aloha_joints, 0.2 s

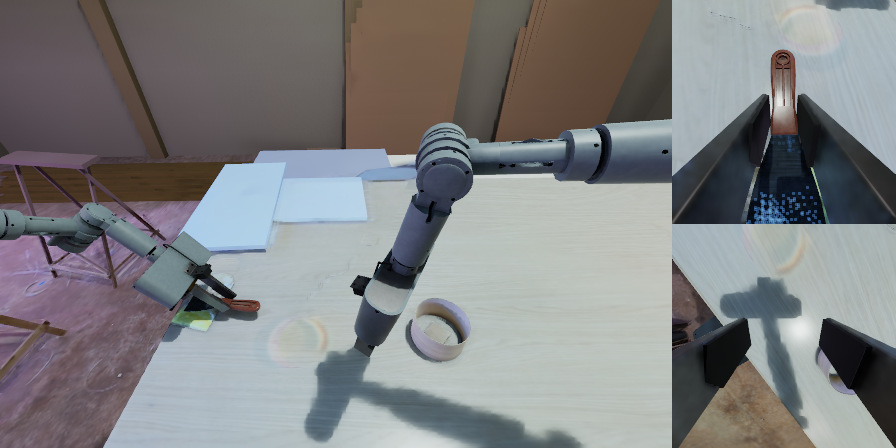R joints 55 83 -14 -85 109 72 15, 566 -58 151, 8 15 -99, 86 -52 0, 70. L joints -59 57 68 -74 -4 -58 -64, 705 270 49, -8 -64 -76, -99 13 0, 25. Base. Camera 302 -1 578, 80 1 -60, 0 -100 -2
[-1.024, 0.998, 1.193, -1.300, -0.070, -1.017, -1.114, 0.29, 0.954, 1.450, -0.246, -1.476, 1.902, 1.250, 0.266, 0.80, 0.000, 0.000, 0.000]

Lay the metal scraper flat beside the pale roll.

[-1.025, 1.011, 1.189, -1.294, -0.063, -1.026, -1.124, 0.00, 0.954, 1.450, -0.246, -1.476, 1.902, 1.250, 0.266, 0.79, 0.000, 0.000, 0.000]
